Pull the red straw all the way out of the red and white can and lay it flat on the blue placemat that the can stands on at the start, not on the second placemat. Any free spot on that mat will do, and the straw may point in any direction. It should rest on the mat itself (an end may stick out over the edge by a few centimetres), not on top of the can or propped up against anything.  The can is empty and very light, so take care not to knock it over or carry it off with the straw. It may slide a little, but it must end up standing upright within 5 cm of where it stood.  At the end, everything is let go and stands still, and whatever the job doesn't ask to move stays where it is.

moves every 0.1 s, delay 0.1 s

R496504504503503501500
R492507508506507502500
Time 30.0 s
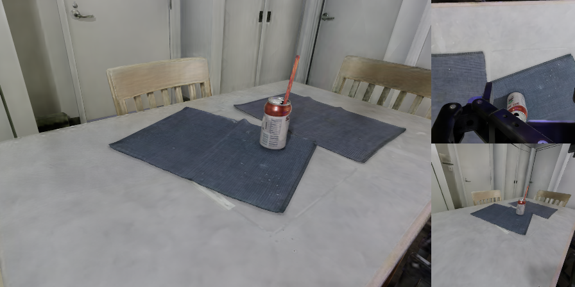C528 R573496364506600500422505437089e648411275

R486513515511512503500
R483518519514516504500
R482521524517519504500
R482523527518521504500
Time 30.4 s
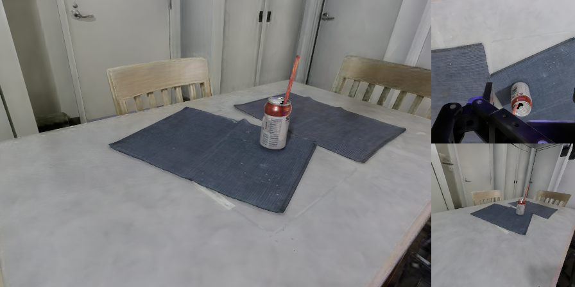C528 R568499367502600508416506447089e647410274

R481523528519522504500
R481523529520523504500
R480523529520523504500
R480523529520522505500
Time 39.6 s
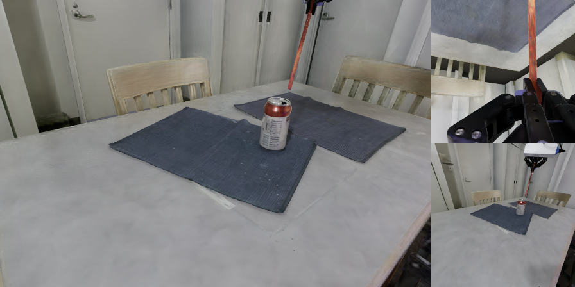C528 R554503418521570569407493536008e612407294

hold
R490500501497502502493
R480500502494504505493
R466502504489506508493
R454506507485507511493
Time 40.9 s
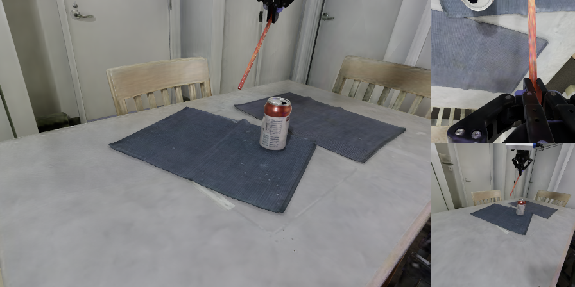C528 R532509418513588545415486550008e615411323

R463539511482511513493
R469536510484510511493
R469540511484511511493
R469543510483512512493
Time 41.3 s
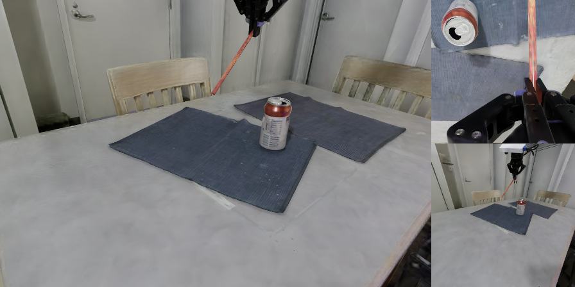C528 R523518419505595531420485558008e615418337

R472539510485511510493
R472542510485511511493
R472545510484512512493
R475541510486511511493
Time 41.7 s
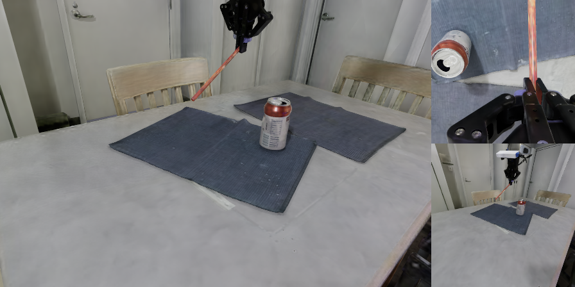C528 R516528420498598517426487566008e614425348

R474545511485511512493
R474548511484512512493
R476543510486511511493
R476547510485511511493
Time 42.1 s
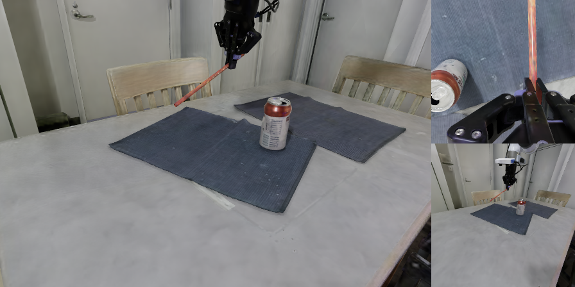C528 R511538420489599504432490573008e614434357

R476550510485511512493
R479545509486510511493
R481549510486510511493
R481552509485510512493
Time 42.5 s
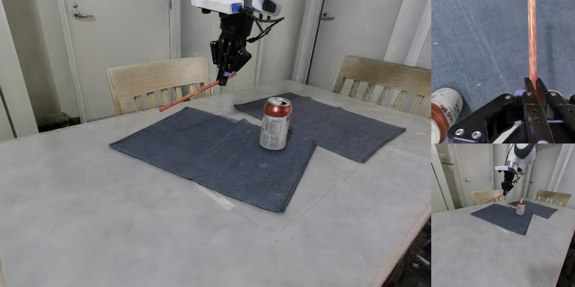C528 R506549420479597492440494580008e613443364

R484547509487509511493
R486549509489507509493
R488548509492506506493
R489546508494505505493
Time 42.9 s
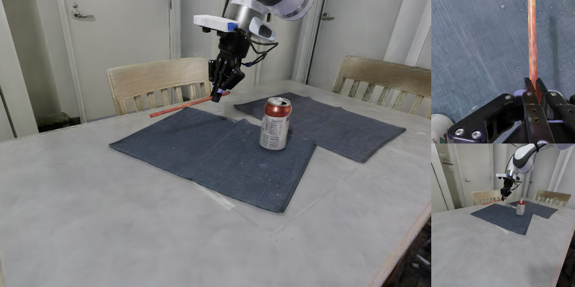C528 R502560421469593482445498584008e613453370

R490542508495504504493
R491534507497503502493
R494530507498503501493
R495527507499503501493
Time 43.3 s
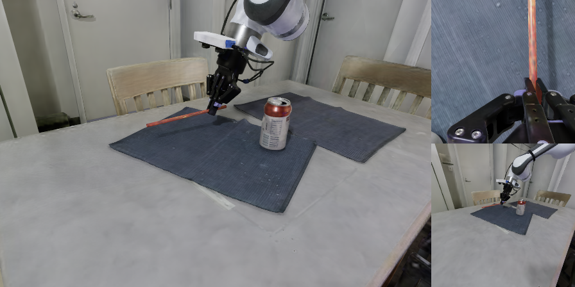C528 R500569421466591478447500585008e612461372

R497525506
R498525506
R499525505
R499524505
